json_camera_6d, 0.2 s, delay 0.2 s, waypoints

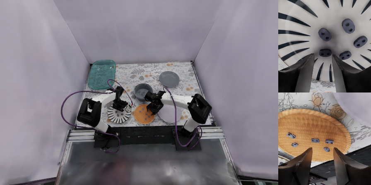R 94 161 941, -4 45 89, 67 67 -30, 39. L -173 134 994, 18 59 79, -44 77 -47, 34. Camera 941, -2 -51 -86
{"right": {"position": [0.094, 0.161, 0.941], "rotation": [0.738, -0.588, 0.331, 0.674, 0.673, -0.304], "gripper": 0.039}, "left": {"position": [-0.173, 0.134, 0.994], "rotation": [0.880, 0.262, -0.397, -0.440, 0.766, -0.469], "gripper": 0.034}}

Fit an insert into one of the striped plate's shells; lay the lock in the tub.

{"right": {"position": [0.093, 0.171, 0.943], "rotation": [0.739, -0.580, 0.343, 0.673, 0.658, -0.339], "gripper": 0.039}, "left": {"position": [-0.174, 0.137, 0.995], "rotation": [0.880, 0.256, -0.399, -0.439, 0.760, -0.479], "gripper": 0.033}}
